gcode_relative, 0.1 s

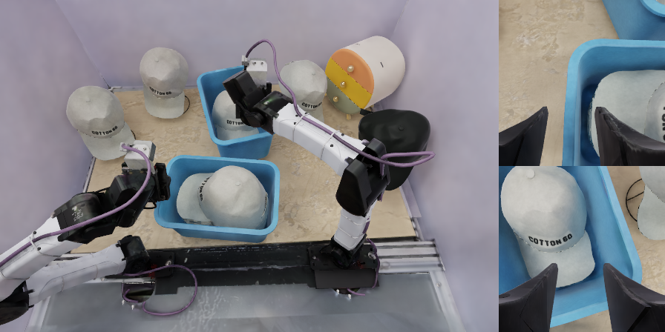R 402 -53 254, 84 -6 -54, -7 -100 0, 46. L 181 209 237, 88 -12 -47, -12 -99 2, 46. Camera -171 -28 893, 50 -1 -87, -4 -100 -1

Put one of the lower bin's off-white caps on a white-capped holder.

T1 G91 G1 X13.2 Y5.4 Z-1.1 A-0.3 B-0.4 C0.9 S45.6
T2 G91 G1 X0.0 Y0.0 Z0.0 A0.0 B0.0 C0.0 S46.1
